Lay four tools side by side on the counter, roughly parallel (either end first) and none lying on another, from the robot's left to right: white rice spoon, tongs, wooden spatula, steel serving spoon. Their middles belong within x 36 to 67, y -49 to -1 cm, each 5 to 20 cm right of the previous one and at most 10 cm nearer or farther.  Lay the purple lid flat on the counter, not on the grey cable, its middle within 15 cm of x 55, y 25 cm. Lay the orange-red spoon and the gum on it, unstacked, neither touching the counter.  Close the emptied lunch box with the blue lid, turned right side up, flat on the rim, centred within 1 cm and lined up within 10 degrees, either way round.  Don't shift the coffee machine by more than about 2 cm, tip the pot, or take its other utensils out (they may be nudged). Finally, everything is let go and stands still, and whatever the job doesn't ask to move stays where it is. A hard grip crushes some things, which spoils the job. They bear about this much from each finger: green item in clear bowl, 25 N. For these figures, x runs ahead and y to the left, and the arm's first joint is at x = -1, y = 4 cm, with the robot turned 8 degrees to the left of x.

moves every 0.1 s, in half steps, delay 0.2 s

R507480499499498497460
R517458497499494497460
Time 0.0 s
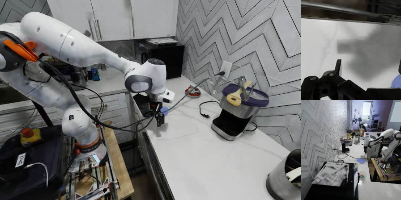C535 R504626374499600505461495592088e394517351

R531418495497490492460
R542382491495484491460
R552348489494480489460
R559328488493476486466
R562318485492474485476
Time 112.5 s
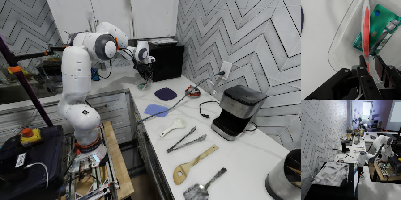C535 R489626510504599511410499544022e434528399

R517526521
R516526518
R516526518
R516526518
R516520518
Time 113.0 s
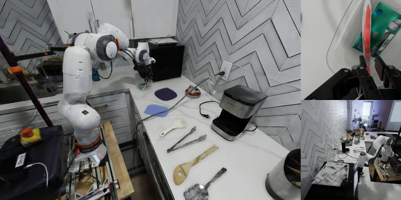C535 R489628510504599511410499544022e435528400

R516516518
R516514518
R514512517
R515512516
R515512516
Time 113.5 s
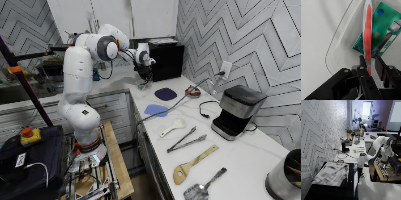C535 R490630511504599511410499544022e435529401

R513510515
R508508510
R507502508
R505498504
R505494504
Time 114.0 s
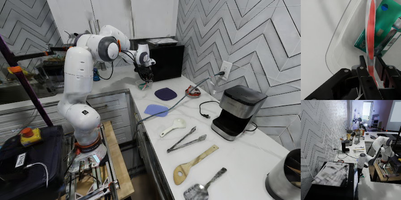C535 R491632512506599512410500544022e436530402

R503494503
R501496503
hold
hold
hold
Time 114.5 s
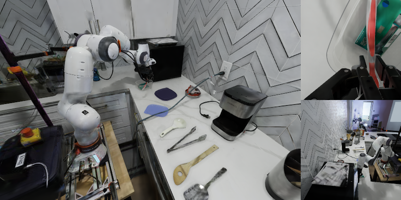C535 R492631513507599513410500544022e436530402

hold
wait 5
R499500497500500500478
R499500497500500500478
R499500497500500500481
R498500499500500500490
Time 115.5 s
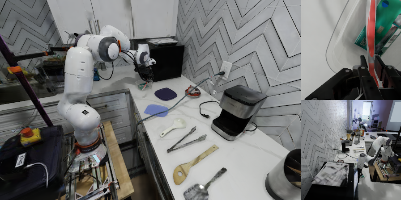C535 R492631513506599512410500544010e436530402

R498500499500500500491
R498500499500500500491
R498500499500500500491
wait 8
R501480498
R501460498
R502426496
R502394496
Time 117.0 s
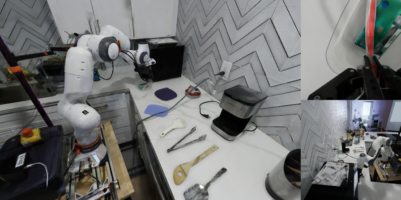C535 R491630513506599512410500544009e435529402

R502374496
R500366496
R523398480495508506491
R545436466490514513491
R562468461488520516491
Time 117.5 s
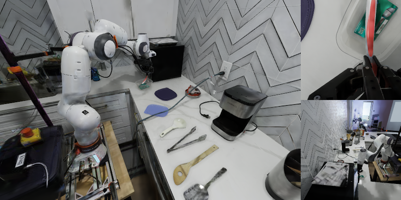C535 R493610511508599511411502546009e434527399

R578492461487524518491
R580506465486526520491
R581512469486526520491
R556510489492518516491
R557510491494518517491
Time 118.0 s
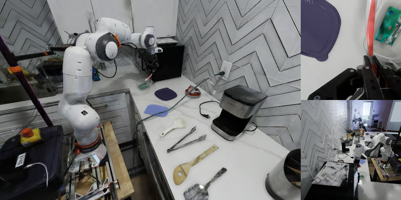C535 R506606499501600498419502558009e438530400

R558508485492520518491
R569506475489524519491
R557506487495518515491
R558522489497518516491
R558536489495518515491
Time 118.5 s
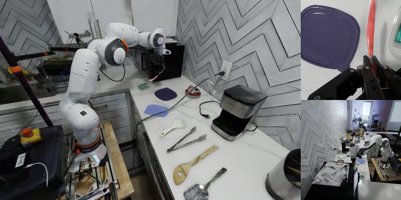C535 R517607491493599489427503569009e446537404

R560542484494518517491
R553562489496516514491
R546578495499512513491
R532578502502508510491
R522580506505504509491
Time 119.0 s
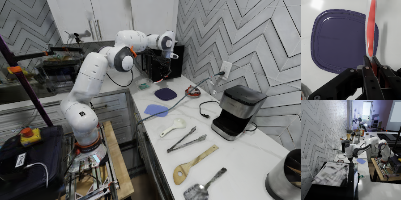C535 R526613485487598484434504575009e454545408

R515576511506502507491
R514572513509502504491
R509554513509502504491
R507548510510500502491
R505542509510500502491
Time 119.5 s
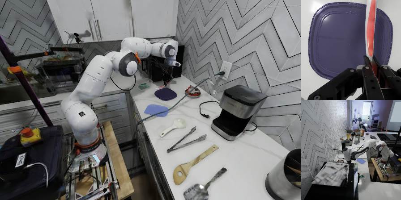C535 R530628484484597481436504577009e458552410

R503540508510500502491
R504538506509500504491
R502530505509500504491
R504528506509500504491
R503526508509500504491
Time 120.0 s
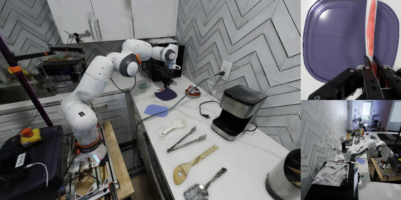C535 R531634484484597481436504577009e459553411

R503528508509500504491
R502526510509500504491
R502526510510500502491
R503526508510500502491
R501520507510500502517
